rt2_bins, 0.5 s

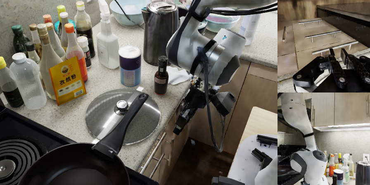R 323 -53 12, 21 36 -91, 0 93 37, 22. Camera 166 477 669, 37 -64 -68, -86 -50 0

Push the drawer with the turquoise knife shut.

0 128 129 128 128 128 128 191
